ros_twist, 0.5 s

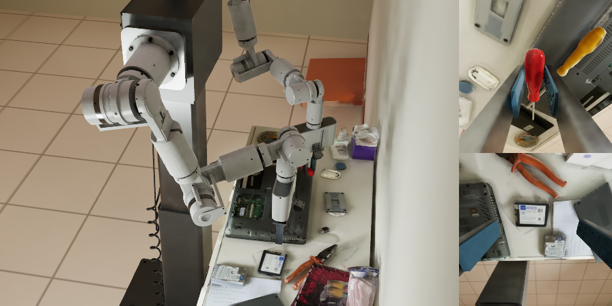R 323 -116 167, -1 1 -100, 0 -100 -1, 94. L 354 263 107, -2 5 -100, -80 -61 -2, 20. Base. Camera 502 -1560 1453, -18 80 -58, 97 22 0

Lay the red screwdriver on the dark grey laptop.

right_twist: {linear: {x: 0.000, y: 0.000, z: 0.000}, angular: {x: 0.00, y: 0.00, z: 0.00}}
right_gripper: {position: 0.094}
left_twist: {linear: {x: -0.028, y: -0.016, z: -0.055}, angular: {x: 0.25, y: 0.13, z: -1.02}}
left_gripper: {position: 0.000}
cmd_vel: {linear: {x: 0.000, y: 0.000}, angular: {z: 0.000}}
